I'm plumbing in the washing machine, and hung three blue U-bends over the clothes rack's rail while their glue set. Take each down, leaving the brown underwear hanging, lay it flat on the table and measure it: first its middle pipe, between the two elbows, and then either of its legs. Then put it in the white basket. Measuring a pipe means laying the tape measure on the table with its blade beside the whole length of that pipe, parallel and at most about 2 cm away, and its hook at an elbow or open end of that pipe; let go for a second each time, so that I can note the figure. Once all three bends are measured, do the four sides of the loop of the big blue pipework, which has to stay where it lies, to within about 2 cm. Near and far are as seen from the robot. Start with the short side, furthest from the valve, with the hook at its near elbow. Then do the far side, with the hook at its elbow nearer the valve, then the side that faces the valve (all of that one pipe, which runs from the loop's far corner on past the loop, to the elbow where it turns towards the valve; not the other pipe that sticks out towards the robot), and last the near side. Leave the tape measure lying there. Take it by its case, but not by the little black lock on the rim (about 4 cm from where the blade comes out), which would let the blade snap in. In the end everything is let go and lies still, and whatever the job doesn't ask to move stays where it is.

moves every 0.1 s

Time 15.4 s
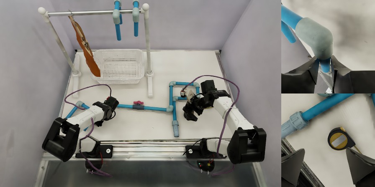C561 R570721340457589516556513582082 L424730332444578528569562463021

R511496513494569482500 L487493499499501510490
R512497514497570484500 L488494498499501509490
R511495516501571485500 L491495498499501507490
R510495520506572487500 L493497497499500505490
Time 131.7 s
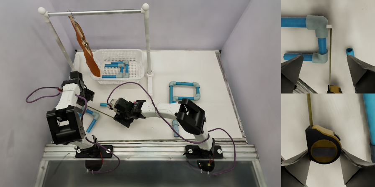C561 R477734335458589519542501591055 L419723352478597509541501591085

R506516498499500496490
R507516498499500496490
R507516499499500496490
R507515498499500496490
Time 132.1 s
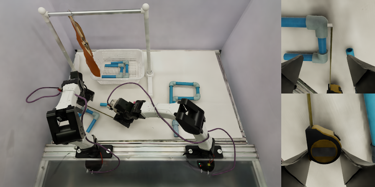C561 R477736335459589519542500591055 L419723352478597509541501591085

R506511498499500497490
R504506498
R502501500
hold
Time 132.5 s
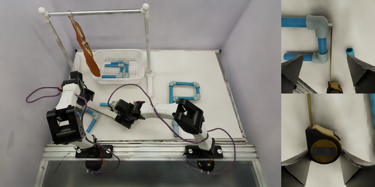C561 R479739334461590518542500591055 L419723352478597509541501591085

R500498500
R500498500
hold
R500498500
R499498500
R499498500
R499497500
R499498500
R499498500
R500498500
R499498500
R499498500
R500498500
R500498500
R500498500500500500520
R500498500500500500520
R500498500500500500519
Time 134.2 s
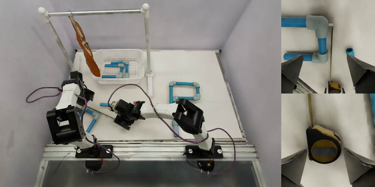C561 R479739334461590518542500591072 L419723352478597509541501591085

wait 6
R500500500
R500502500500501500500
R500502500
R500502500
R500502501
R500502501
R500502501
hold
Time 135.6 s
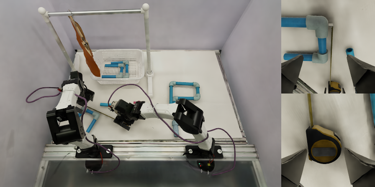C561 R479739334461590518542500591074 L419723352478597509541501591085

R500502500
R500502500
hold
R500502500
R501502500
R501502500
R501502500
R501502499
R501502499
R501502499
R501502500
R501502500
R501502500
R501502499
R501502499
R501502499
R501502500
R501502500
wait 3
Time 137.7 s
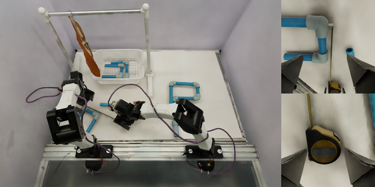C561 R479739334461590519543500590074 L419723352478597508541501591085

R500501500500500500460
R500501500500500500460
R500501500500500500467
R500501500500500500477
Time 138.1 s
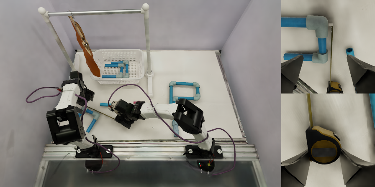C561 R479739334461590519543500590054 L419723352478597508541501591085

R500501500500500500477
R500501500500500500477
R502492499500502500490
R503484498500504500490
R509479496500510500490 L502507498500501500486
R514474494500516500490 L503513495500501500486
